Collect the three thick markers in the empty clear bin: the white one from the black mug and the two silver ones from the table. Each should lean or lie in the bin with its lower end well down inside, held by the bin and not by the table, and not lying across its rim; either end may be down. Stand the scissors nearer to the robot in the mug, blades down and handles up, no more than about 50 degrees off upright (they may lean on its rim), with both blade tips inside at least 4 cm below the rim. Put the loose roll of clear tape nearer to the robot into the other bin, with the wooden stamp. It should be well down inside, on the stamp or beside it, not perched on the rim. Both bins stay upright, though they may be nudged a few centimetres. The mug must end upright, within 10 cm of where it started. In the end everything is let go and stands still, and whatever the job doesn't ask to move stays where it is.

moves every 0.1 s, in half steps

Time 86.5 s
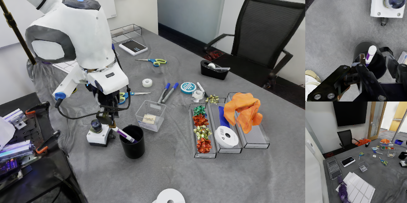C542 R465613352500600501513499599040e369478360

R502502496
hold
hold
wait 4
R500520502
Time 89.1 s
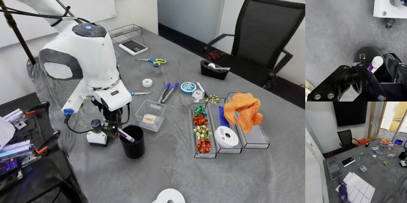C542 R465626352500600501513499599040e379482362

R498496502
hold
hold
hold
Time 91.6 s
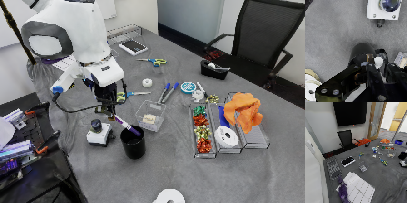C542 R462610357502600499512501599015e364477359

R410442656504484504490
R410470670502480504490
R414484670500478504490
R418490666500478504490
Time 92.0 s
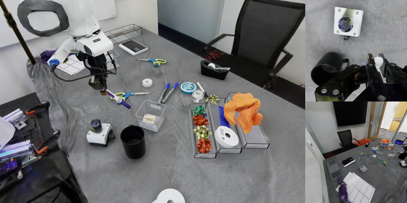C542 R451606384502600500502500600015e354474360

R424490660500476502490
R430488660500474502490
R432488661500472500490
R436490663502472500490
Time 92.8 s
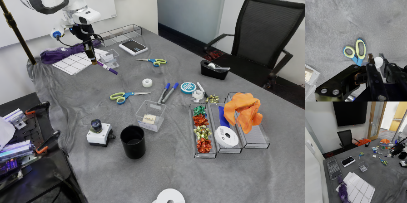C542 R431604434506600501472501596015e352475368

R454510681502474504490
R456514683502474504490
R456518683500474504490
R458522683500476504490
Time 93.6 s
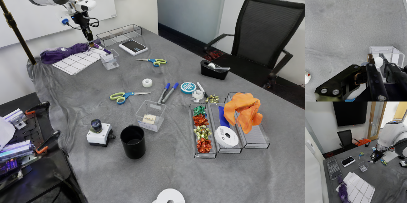C542 R414608486506600506449498586015e364483390

R477538618494490504490
R492526570492494504490
R503514536492498504490
R508502514492500504490
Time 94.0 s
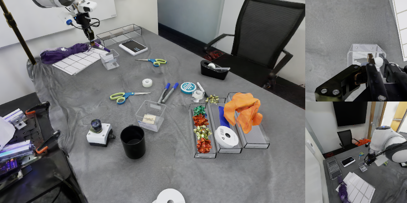C542 R411613498506600506446498584015e368488398

R508496502492500504490
R506494498492500504490
R504496496492500504490
R502498498494500504490
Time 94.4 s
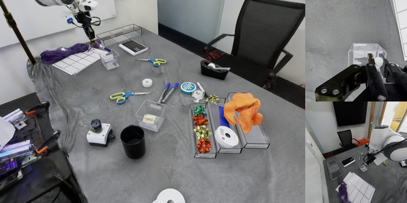C542 R412612498505600504447499584015e369489399

hold
hold
hold
hold
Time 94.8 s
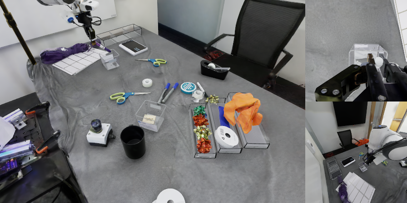C542 R412613498505600502447500585015e369489400

hold
hold
hold
hold
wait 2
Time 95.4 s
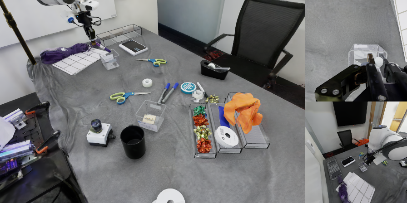C542 R412613498504600503446500584015e369489400

hold
hold
hold
hold
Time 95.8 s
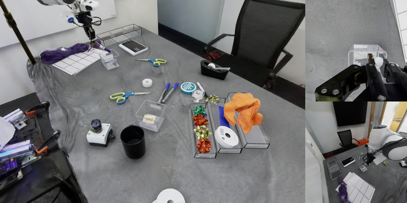C542 R412613498504600503446500584015e370490400

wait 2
R508520502
R514542506500504498490
R520576510
R526604517
R528608523
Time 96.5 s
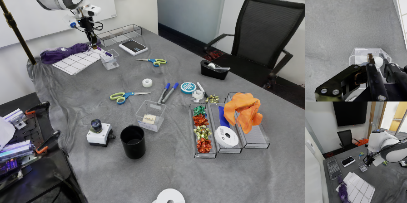C542 R413620497502600502447500585015e372492403

R527600525
R523580527504502494490
R521560524504502494490
R518538522504502494490
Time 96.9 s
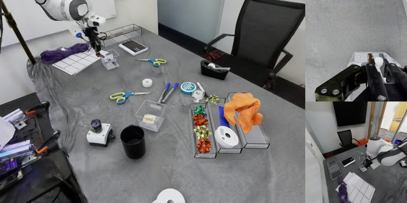C542 R414631498501600502447499585015e376498407

R516522518502502492490
R512514516502500492516
R510512514502500492516
R510512512502500492516
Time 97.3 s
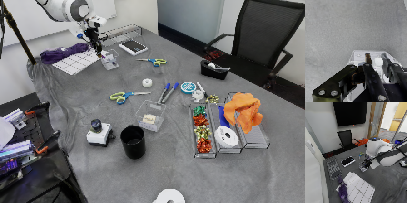C542 R415632499502600502447499585027e377499408

R508512512502502492508
R508512510502502494500
R504510508
R504506506
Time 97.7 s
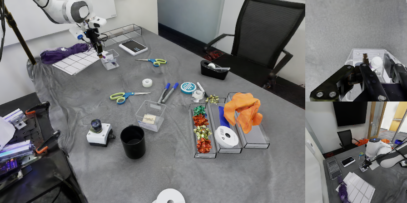C542 R416634500504600503447500585031e376500409

R504502502
hold
hold
hold
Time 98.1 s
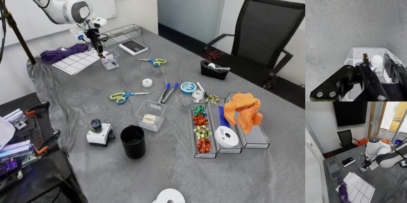C542 R416634501505600503448500585031e376500409

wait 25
R502472496
R504444494
R537422461500494498500
R566412425500490498500
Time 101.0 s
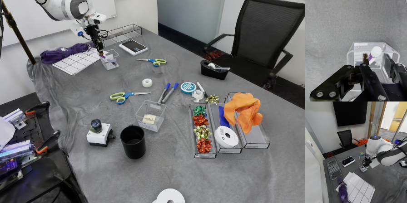C542 R419627500506600505447499585031e376497406

R594428392500484496506
R609448370502480496506
R611472364504476496508
R611488370506472494500
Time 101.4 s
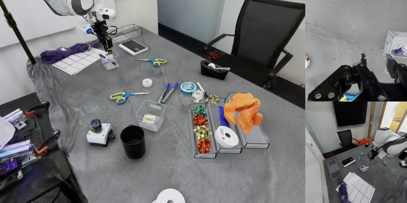C542 R437619481509599506439501579039e377490395

R611500378510470492500
R613504384512468492500
R615508387514466492500
R617508389514464490500
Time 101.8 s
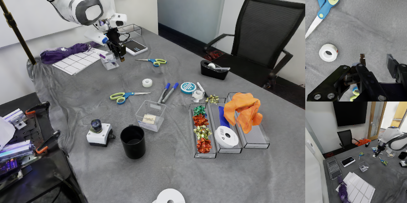C542 R455620462511599511428500569040e381488386

R618512391514464490500
R620516393514464490500
R620528397516466490500
R624540401516466490500
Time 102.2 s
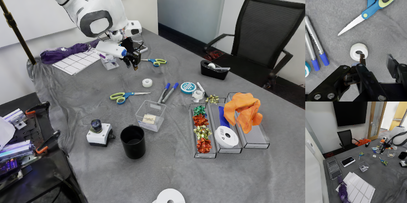C542 R472621442513597519417500555040e387489377

R626558405516468492500
R632568411516470492500
R634582423518474494500
R634594431518478494500
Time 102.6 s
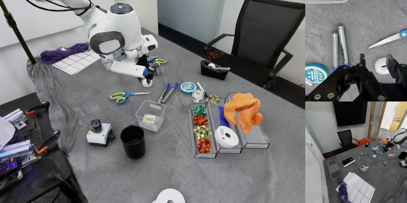C542 R487629423512596525410500543040e398496367

R615592453516484494500
R597586472514488496500
R570560498510492496500
R550534513508496496500
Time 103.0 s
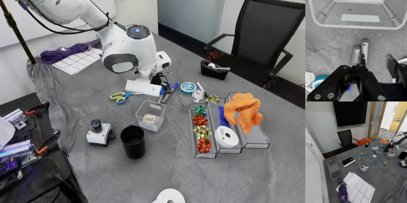C542 R497640415511595529407499537040e407505360

R536516521506498496500
R530506519504498496500
R526506513
R526508509
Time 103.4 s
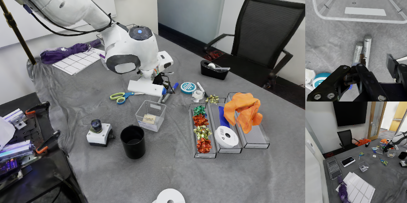C542 R499640417511595531407499536040e409507360

R520512506
R514512504
R508510504
R504504504
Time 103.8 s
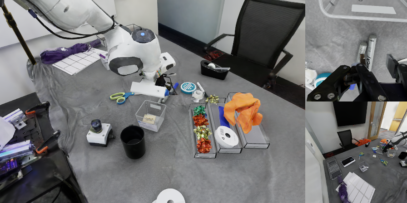C542 R501642418511594532407499536040e410509360

hold
R500496502
R498496500
R498496498
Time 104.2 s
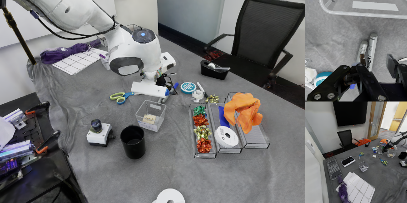C542 R501642418512594532407500536040e411510360

R498498496
R498498494
R498498494
R498498496
R496496498
R496496498
R496496498
R496496498
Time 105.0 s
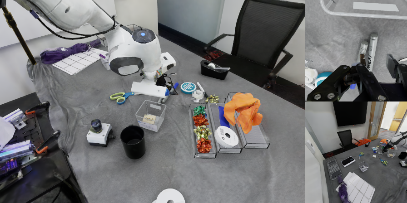C542 R502642418512594532407500536040e410510361

R496498498
R496500498
R494500498
R494500498
R496526500504498500500
R498550502508498498500
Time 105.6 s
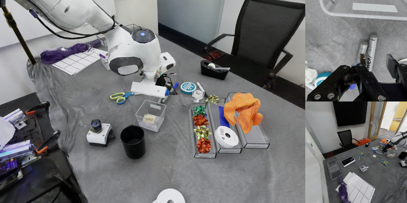C542 R501642418512594532407500536040e411510360

R502562504508498498500
R508568504510498496500
R510558506508498498500
R514542506508500498500
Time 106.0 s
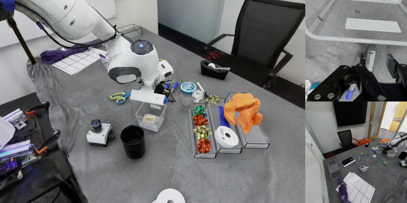C542 R499650417512594533406500535040e413514360

R518530508508500498500
R522522510506500498500
R520526512506500498500
R518532512506500498500
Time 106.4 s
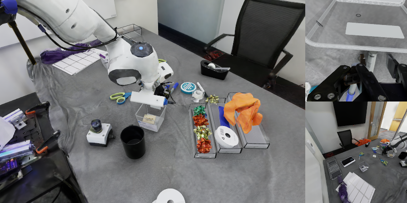C542 R500651417513594533406500535040e414515359

R518532512506500500500
R516530512506500500500
R516530512506500500500
R514530512506500500500
R514530512506500500500
R514530512506500500500
R514530512506500500500
R514530512506500500500
R508524504498500504500
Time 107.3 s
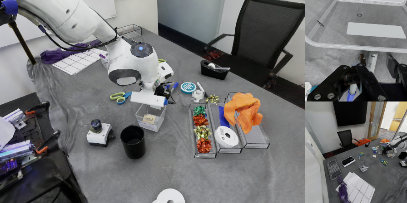C542 R500651417513593533406501535040e414515360

R502518498488500508500
R496512490476500511500
R488506482466500517500
R484508482470500515500
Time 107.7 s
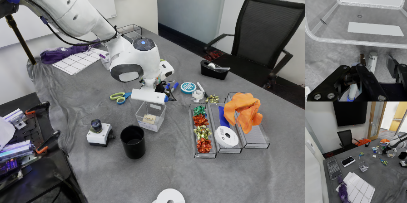C542 R499652415510597524406501534040e413513366

R488508484478502512500
R494512488486502508500
R498518486492502508500
R500522490494502506500
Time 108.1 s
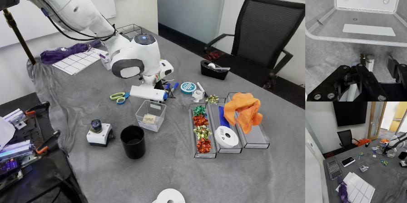C542 R498652414508598518406501535040e411512370

R500524494496500506500
R500522498496500506500
R500522500496500506500
R502522500496500506500
R502520502
R502520502
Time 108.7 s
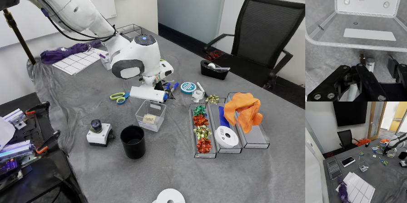C542 R497652413507598517406501535040e411512370

R502520502
R506518502
R506514504
R506508504
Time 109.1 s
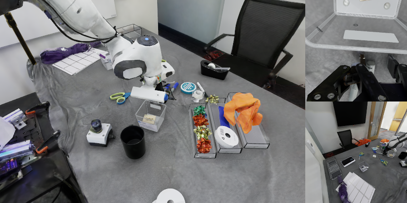C542 R498654413505599515406499535040e412514370

R504506504
R500506502
R498506502
R498506502
R498506502
R500502508508500496500
R502498514512500494500
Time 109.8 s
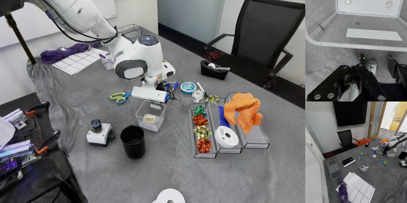C542 R498654414505599516406499535040e413514370

R506498522520500492500
R507496526526500489500
R507496526528500489500
R506498522528500489500
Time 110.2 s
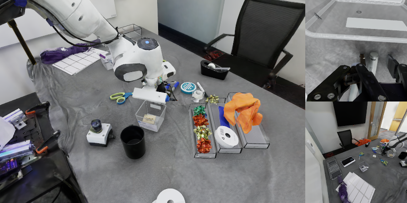C542 R500654417508597525407499535040e414516366

R500498514520498490500
R496498508514498492500
R492498506508498494500
R492498504506498494500
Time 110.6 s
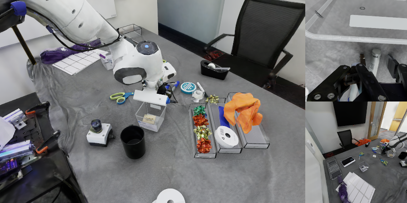C542 R501654418509595530406498535040e415517362

R490498504506500494500
R490498504506500494500
R490498500
R490498498
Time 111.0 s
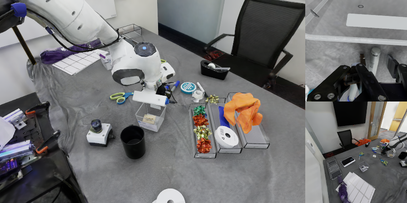C542 R501654419512594532407500536040e415517362

R490498498
R490498498
R490498498
R490498498
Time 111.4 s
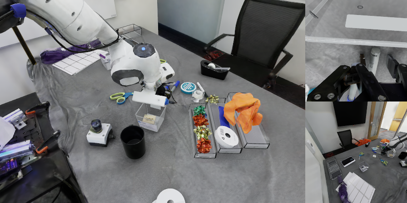C542 R501654419512594532407500536040e415517361

R490498498
R492498498
R492498498
R492496496
R492496496498498502460
R492496496498498502460
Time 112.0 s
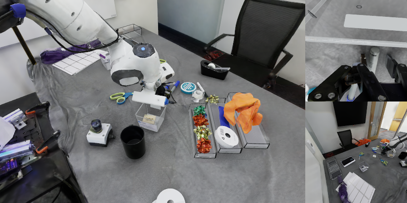C542 R500653420512594533406500535033e415517361

R492496496498498502463
R500498494498500502473
R504498492498500500482
R504498492498500500487
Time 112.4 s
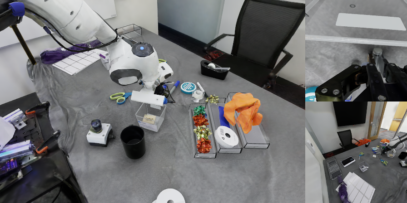C542 R499653420512594533406500535013e415516361

R504498492498500500487
R504498492498500500487
R504498494
R504498496
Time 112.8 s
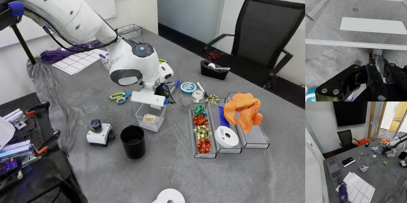C542 R500653419512594532406500535013e414516361

hold
hold
R500476504
R500454506
R486424518496502502490
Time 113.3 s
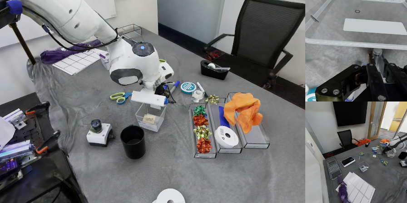C542 R500652418511594532406500535013e413515362

R471398533494506504490
R445370557486514508490
R420350572480522510490
R396352590472528511490
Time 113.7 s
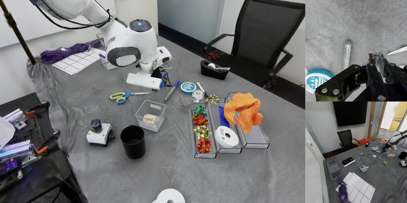C542 R495636426509596526408498540013e406504368

R380360597468532513490
R368384601464534515490
R366404601462536517490
R368424601462538519490
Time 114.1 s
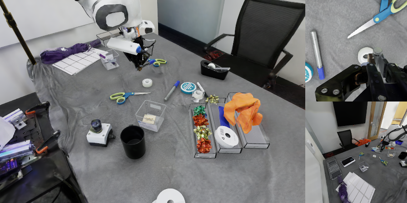C542 R475619443501600508416496553013e391493381

R374436603462540519490
R382444609462540521490
R387450616461540523490
R391456622463540525490
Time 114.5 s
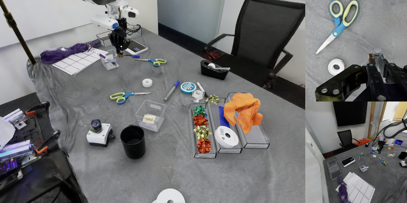C542 R453609458486598489427497569013e384492389

R395464630465540527490
R393476640469540529490
R391482646473540531490
R389490650477538532490
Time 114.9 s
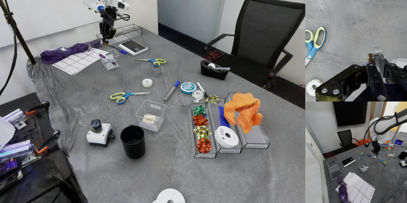C542 R433603474469592478441499581013e385498400

R387492652479538532490
R389500650483534528490
R389506648485530526490
R411514626488524520490
